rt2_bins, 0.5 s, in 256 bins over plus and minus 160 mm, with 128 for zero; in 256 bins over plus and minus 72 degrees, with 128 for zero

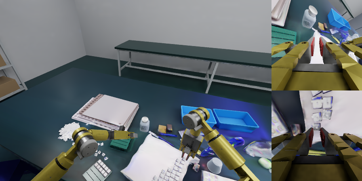R 484 -297 52, 0 1 -100, 61 79 1, 19. L 557 10 150, 47 -62 -63, -33 -78 53, 12. Base. Camera 55 2 809, 83 0 -55, 0 -100 0

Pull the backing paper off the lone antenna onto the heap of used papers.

0 131 127 134 128 128 128 238 128 127 128 128 128 128 210 128 128 128
